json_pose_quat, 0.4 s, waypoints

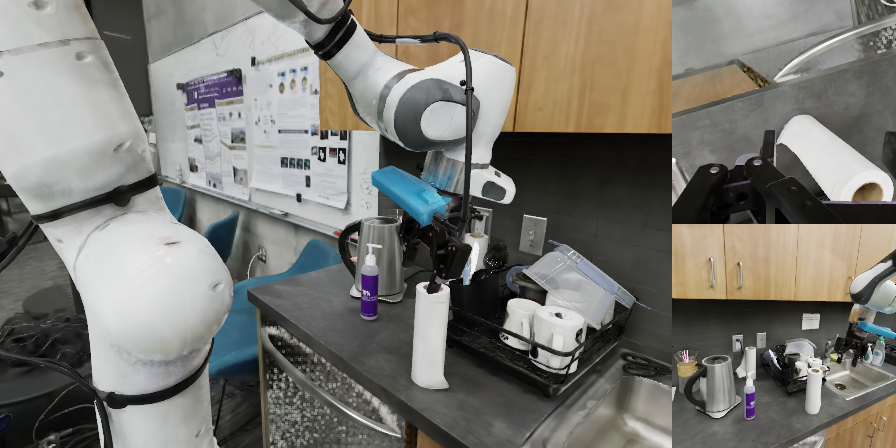R 410 -46 274, 1 27 -96, 31 91 26, 72. Camera -104 -398 517, 66 71 -24, 73 -68 0
{"arm": {"position": [0.410, -0.046, 0.274], "rotation": [0.014, -0.155, -0.978, -0.137], "gripper": 0.072}}

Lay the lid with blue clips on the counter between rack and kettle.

{"arm": {"position": [0.489, -0.129, 0.277], "rotation": [-0.069, -0.325, -0.906, -0.261], "gripper": 0.064}}
